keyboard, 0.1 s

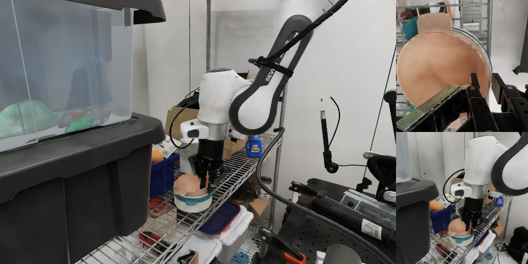R 26 375 630, -8 100 5, 81 9 -58, 22. Camera 453, 0 30 95, 100 0 0

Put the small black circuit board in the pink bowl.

> x1
